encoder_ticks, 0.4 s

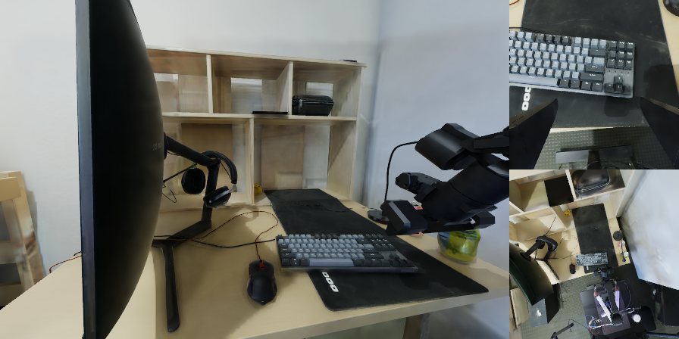R joints -1 80 54 -29 1 0, 358 -9 149, 57 -2 -82, -3 -100 1, 85. Camera 77 381 343, 98 -14 -16, -14 -99 0
2034,2963,2659,1722,2054,2048,85

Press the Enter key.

done
